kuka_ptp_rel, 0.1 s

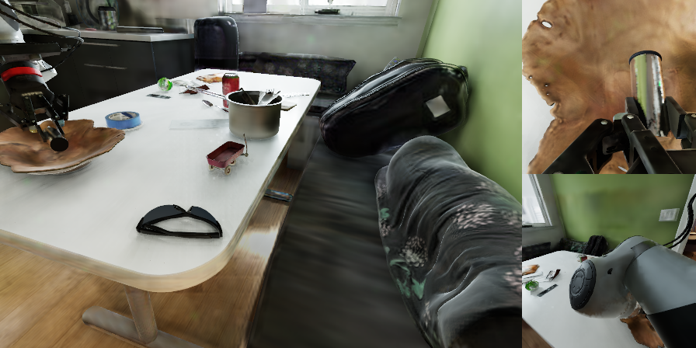R joints 31 39 14 -109 -40 109 -16, 417 246 51, -2 -67 -74, -100 5 -2, 32. Camera 280 -503 309, 67 55 -50, 65 -76 4

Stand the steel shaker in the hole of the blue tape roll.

PTP_REL {A1 0.08, A2 -0.76, A3 0.01, A4 -0.16, A5 0.32, A6 -0.39, A7 -0.32}
GRIP(0.0)
